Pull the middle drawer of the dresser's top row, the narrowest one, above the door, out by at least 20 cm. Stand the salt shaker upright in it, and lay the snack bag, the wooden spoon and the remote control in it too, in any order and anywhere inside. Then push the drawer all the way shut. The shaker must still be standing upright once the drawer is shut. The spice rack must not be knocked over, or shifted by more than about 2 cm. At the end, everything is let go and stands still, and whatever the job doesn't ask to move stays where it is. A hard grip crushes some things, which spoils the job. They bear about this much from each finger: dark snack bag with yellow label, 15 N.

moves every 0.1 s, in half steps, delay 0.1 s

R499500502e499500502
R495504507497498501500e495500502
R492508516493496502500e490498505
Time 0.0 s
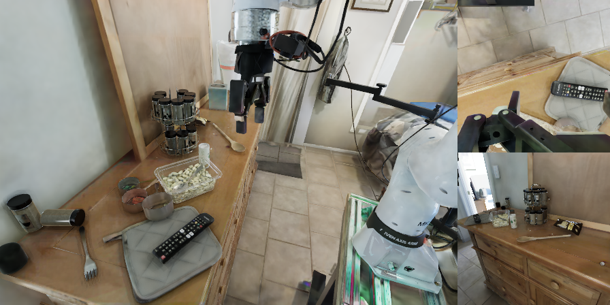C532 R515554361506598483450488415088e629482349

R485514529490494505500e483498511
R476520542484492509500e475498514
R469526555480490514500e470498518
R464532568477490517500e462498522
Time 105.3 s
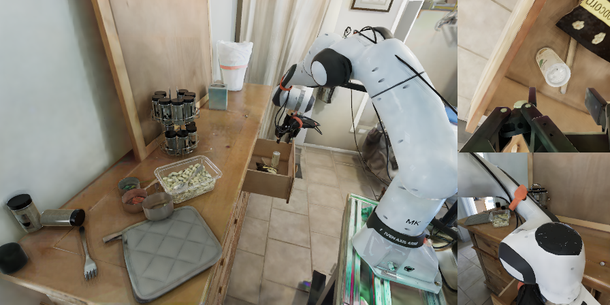C532 R583645516484599505405486473056e586519413

R502496471
R501506481
R499508487
R497506490
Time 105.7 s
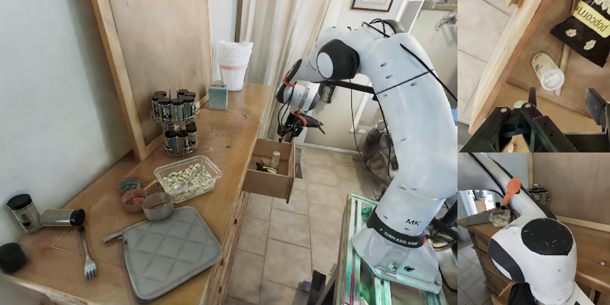C532 R583644513482598504405484473056e588515411

R498502493
hold
hold
hold
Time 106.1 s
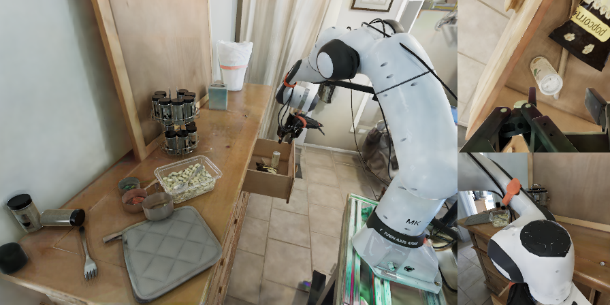C532 R583644512482598503405484473056e588515411

hold
hold
hold
hold
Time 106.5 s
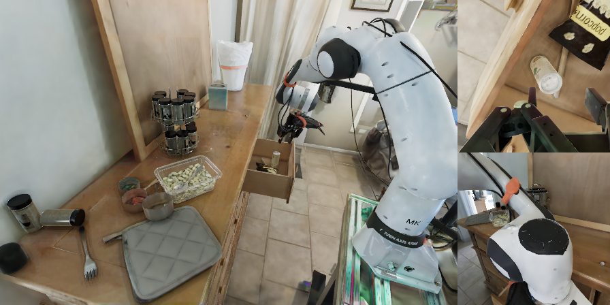C532 R583644512482598504405484473056e588515410

hold
R511502487502500505493
R523502472503500514493
R541502449506500524474
R552500434507500533480
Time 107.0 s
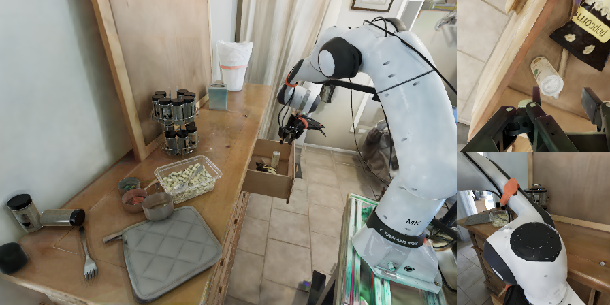C532 R585645510478597506406481472046e590513410

R548494439506500530483
R548492435508500535473
R544492433509500538480
R536494439508500535483
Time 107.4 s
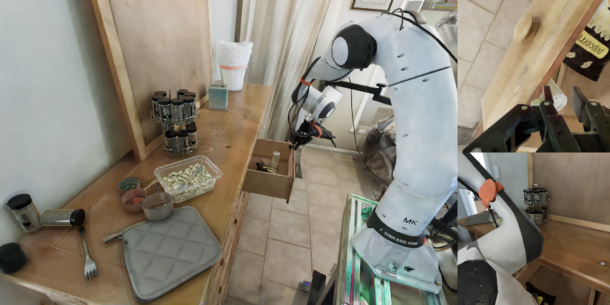C532 R594647500463592510410467472016e598508409

R532506433510500536484
R523516432511498540492
R513516443507498537493
R510530446507498537500
